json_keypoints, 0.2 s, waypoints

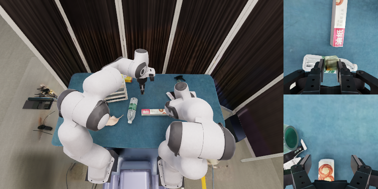R 385 -340 138, 3 -29 -96, -100 -8 -1, 64. L 456 -18 231, -26 -4 -96, -96 -12 27, 20. Camera -100 -48 1187, 48 3 -87, 6 -100 0
{"right": {"points": [381.0, -305.2, 253.3, 426.7, -336.1, 138.6, 342.5, -343.2, 138.1]}, "left": {"points": [488.0, -13.5, 346.5, 437.4, -20.0, 236.1, 475.3, -15.4, 225.5]}}

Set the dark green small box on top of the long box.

{"right": {"points": [381.2, -305.4, 253.2, 427.0, -336.3, 138.6, 342.7, -343.4, 138.0]}, "left": {"points": [439.7, -71.8, 291.1, 403.4, -75.4, 176.4, 422.8, -73.2, 171.9]}}
